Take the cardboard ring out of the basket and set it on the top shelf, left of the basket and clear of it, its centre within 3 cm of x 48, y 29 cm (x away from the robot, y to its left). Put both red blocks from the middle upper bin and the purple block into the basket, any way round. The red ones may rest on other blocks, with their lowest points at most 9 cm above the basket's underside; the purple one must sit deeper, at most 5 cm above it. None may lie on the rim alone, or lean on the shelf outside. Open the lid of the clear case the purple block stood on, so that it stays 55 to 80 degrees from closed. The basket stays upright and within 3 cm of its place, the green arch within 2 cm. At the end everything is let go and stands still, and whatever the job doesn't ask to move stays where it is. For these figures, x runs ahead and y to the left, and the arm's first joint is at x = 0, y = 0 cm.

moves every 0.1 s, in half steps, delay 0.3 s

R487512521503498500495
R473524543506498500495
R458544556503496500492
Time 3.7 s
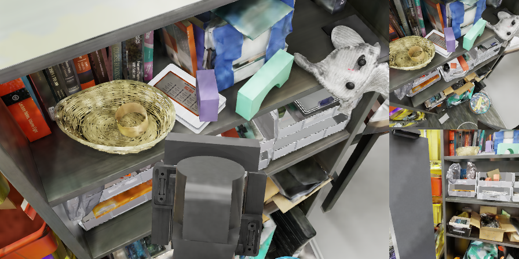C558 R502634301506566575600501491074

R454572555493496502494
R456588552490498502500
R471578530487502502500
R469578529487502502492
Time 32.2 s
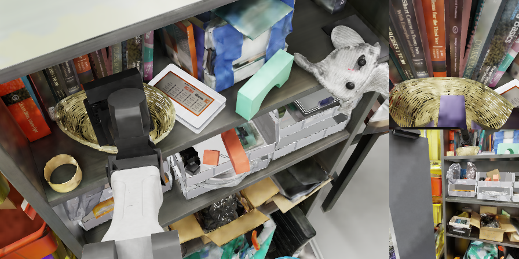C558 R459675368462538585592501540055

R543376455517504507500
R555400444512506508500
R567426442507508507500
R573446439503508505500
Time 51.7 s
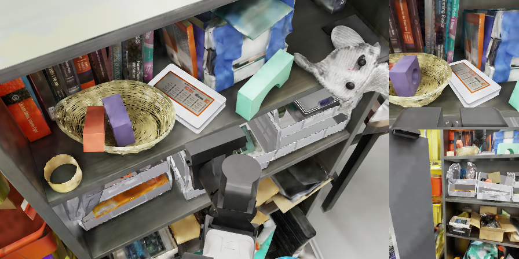C558 R497678351461521590592501539000

R497500519
R494502516
R494502516
R491504516
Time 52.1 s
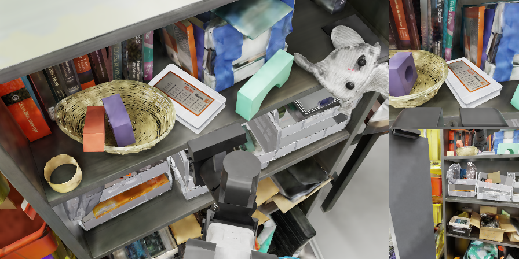C558 R498681354461521590592501540000

R488504516
R488502513
R489500509
R492498506
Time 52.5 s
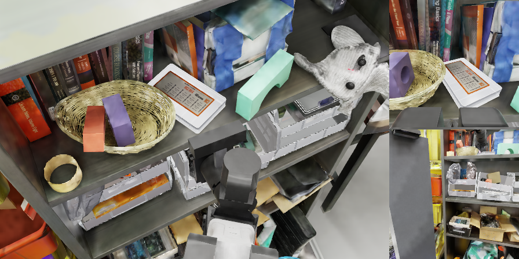C558 R498683357461520590592500540000

R493496505
R493496505
R493496505
R495498503
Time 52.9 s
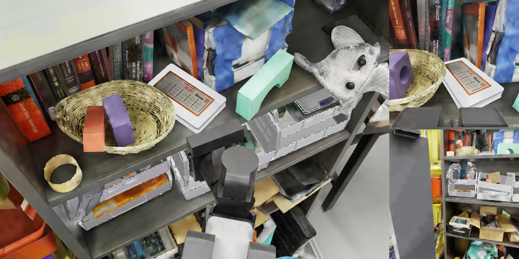C558 R497683357461520590592500540000

R496500502
hold
hold
hold
hold
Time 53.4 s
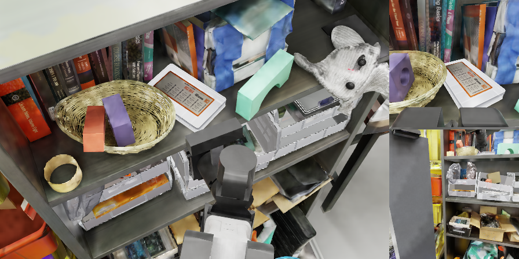C558 R496683358461520590592501540000

R496500504
R492502509
R491502510
R491504510
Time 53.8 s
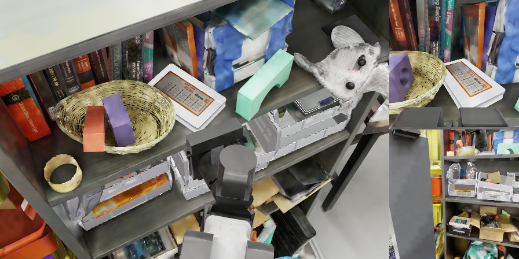C558 R496683358461520590592501540000

R491506510
R492506509
R492508509
R494508510
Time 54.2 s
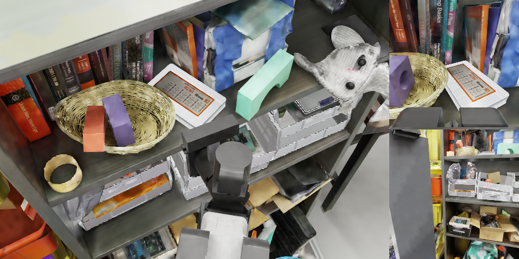C558 R494682360460519590591501540000

R495508509
R493510507
R492510509
R491510508
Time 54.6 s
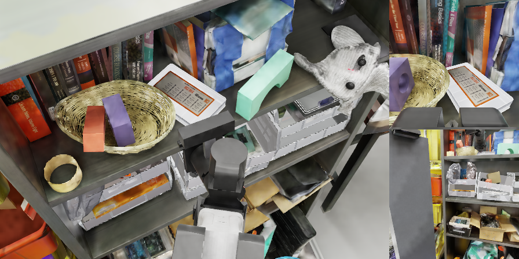C558 R493683362460519590591501540000

R491512508
R492512509
R495512509
R496512510
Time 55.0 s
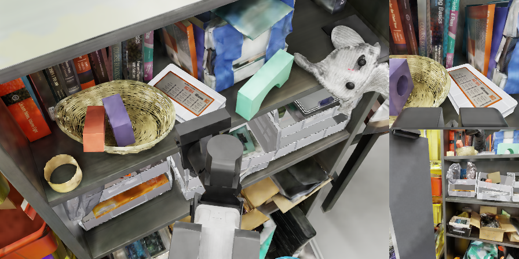C558 R491683364460519590591501541000

R496512510
R499512507
R500512506
R502514507
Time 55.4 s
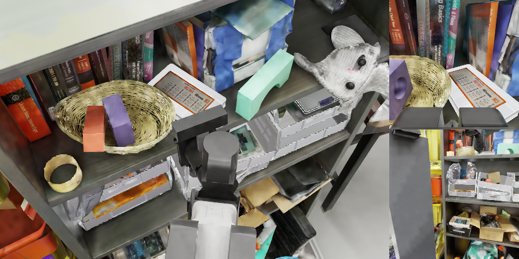C558 R490684366460519590592501540000

R503512511
R505512510
R506510511
R508508509
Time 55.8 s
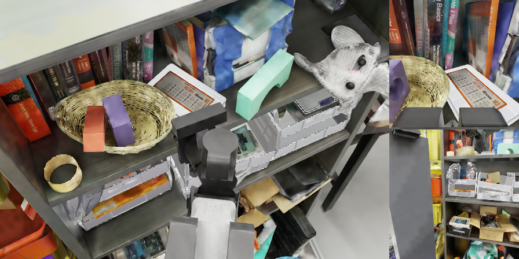C558 R490685368460519590592501540000

R509508508
R500500500500500500500
R500500500
hold
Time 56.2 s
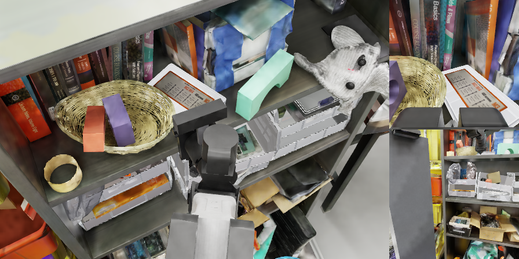C558 R490685370460519590591501541000

hold
R501506499
R503510500
R503510500
R503510500
R503510500
R504510498
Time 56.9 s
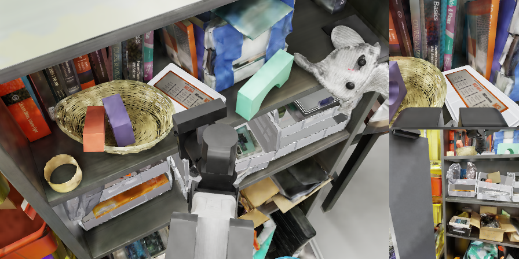C558 R490685370460518590591501541000

R504508498
R504508498
R504508498
R503506500
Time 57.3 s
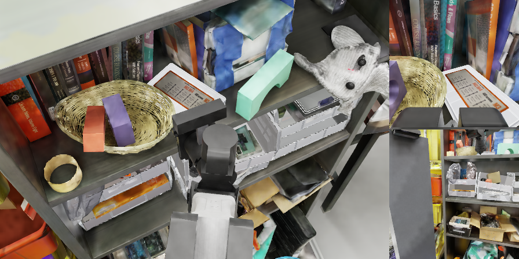C558 R490686370460519590591501541000

R503506500
R503506500
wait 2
R501496499
R501496499
R501496499
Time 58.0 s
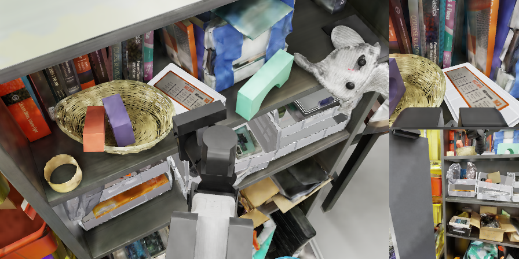C558 R490687370460519590591502540000

R500496500
R500496500
R501496499
R500496500
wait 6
R501494501
R503492503
R503486503501498501500
R504478504
R503472505503498503500
R502464507506498502500
R502456507507498504500
R503450508507500504500
R503442508510498504500
R505434510510498504500
R506426511512498505500
R509420514513500506500
R511418515513500506500
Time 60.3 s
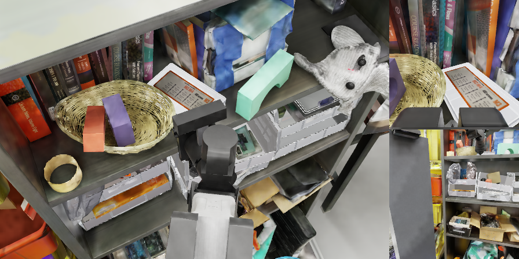C558 R490686370460519590591502541000

R514416518514500505500
R517412520514500505500
R518406524517500505500
R520404526517502505500
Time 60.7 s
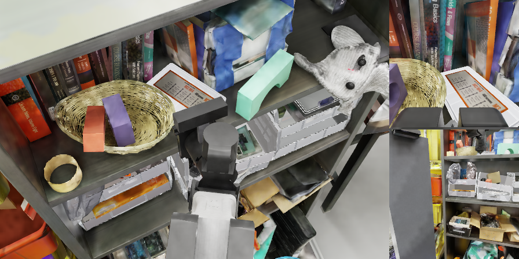C558 R490684370459518589591503541000

R523402528519504503500
R529404531519506503500
R533404532519510503500
R539402537520512502500
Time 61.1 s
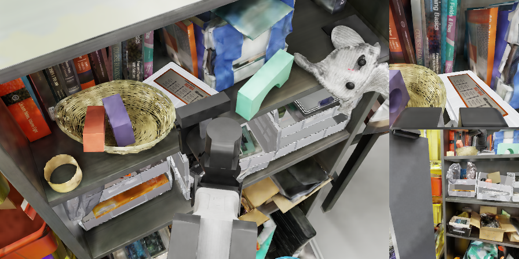C558 R490681371456517588590504544000

R543402539520516502500
R549404541521518500500
R555408541520520499500
R560414540518522497500
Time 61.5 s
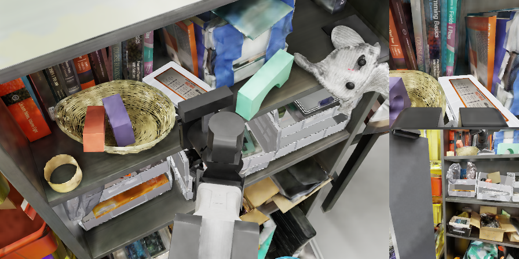C558 R490677373454515588589506545000

R563422540517524499500
R565432539514524499500
R564446533511524499500
R560462529507524501500
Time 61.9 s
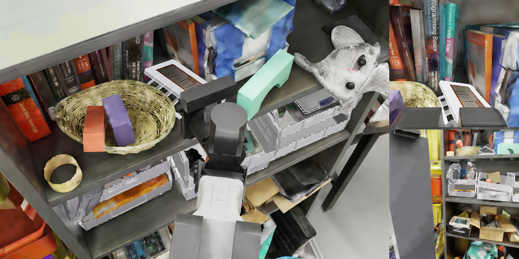C558 R491670376455510589589504545000

R549480517503518500500
R542488510501514501500
R534494506500512503500
R533494505500510503500
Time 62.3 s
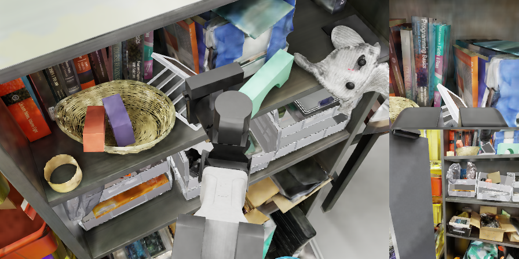C558 R495664380461506592592501539000

R530494505500510503500
R530494505500508503500
R526494504500508503500
R516496503
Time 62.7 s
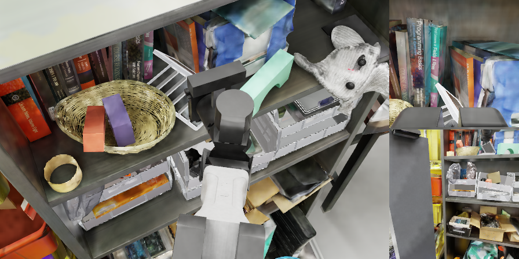C558 R496664381463506593593501537000

R504500501
R496500502
R494502500
R494502500
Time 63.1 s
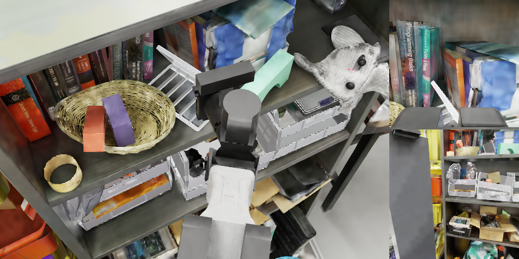C558 R500663381466505594594502534000

R494502500
R494502500
R494502500
R494502500
R494502500
R496502499
R497502500
hold
R501490477
R507480456
R516482428500498500514
R526472413503498500505
R528464423
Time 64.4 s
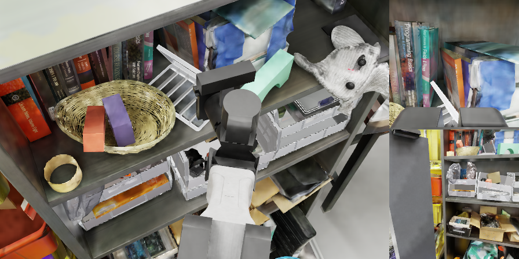C558 R500665379467506594594503533000

R528482429501496499504
R526506429497494497510
R523518432493494496500
R526532438491494495515
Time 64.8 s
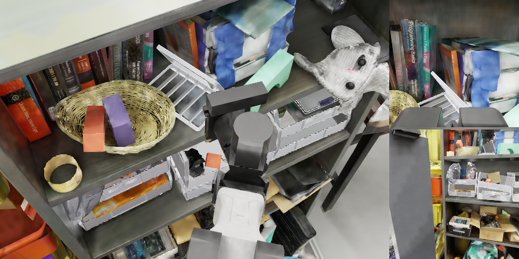C558 R506663369470506595595503530007

R532534443491496492519
R534538444491496492507
R523524456494494492500
R522532458494494492515
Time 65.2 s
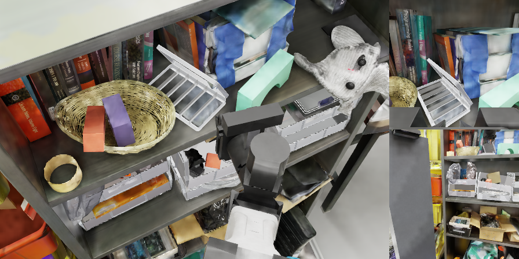C558 R513671361472513595596505528030

R520544456494494492515
R524564452490494494506
R517554459491494495500
R512572465490494496510
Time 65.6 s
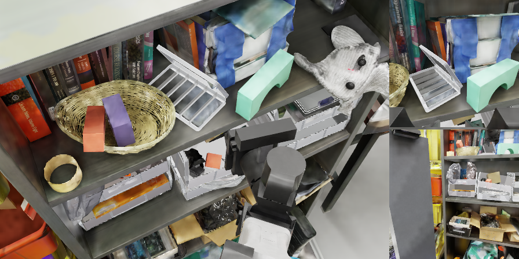C558 R519677356474518595597503526045

R506594466489494498510
R506616463486494498505
R503598463487496499500
R500592470490496499505
